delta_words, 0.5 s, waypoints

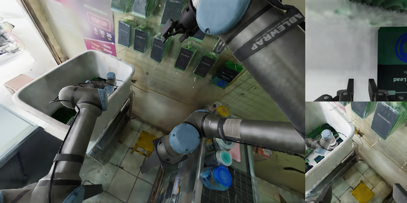R 129 227 515, -20 88 43, 92 2 40, 88. L -228 1024 764, 1 100 2, 41 -2 91, 25. Camera 663, 15 80 59, 98 -19 0

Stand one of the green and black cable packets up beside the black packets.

R tipaway 0 L left 1 up 20 away 5 tipaway 5 tipright 3 open 1
